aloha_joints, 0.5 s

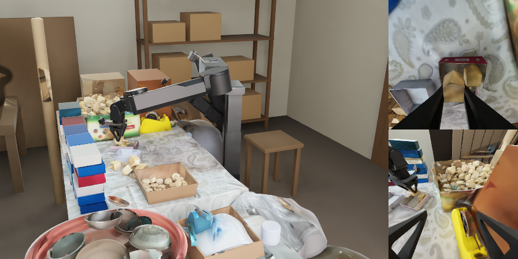R joints 18 5 -2 -149 -3 -2 63, 400 -215 196, 93 0 -37, 1 -100 3, 99. L joints 79 -11 -101 79 101 52 -65, 599 19 67, 1 0 -100, -26 -97 0, 33. Torso joints 100. Base. Camera 386 1969 816, -9 -94 -34, -100 9 0
[1.374, -0.192, -1.760, 1.371, 1.768, 0.908, -1.135, 0.33, 0.309, 0.087, -0.031, -2.593, -0.056, -0.034, 1.092, 0.99, 0.100, 0.000, 0.000, 0.000]

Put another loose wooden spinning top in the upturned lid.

[1.320, -0.180, -1.770, 1.320, 1.754, 0.876, -1.099, 0.27, 0.309, 0.087, -0.031, -2.593, -0.056, -0.034, 1.092, 0.99, 0.100, 0.000, 0.000, 0.000]
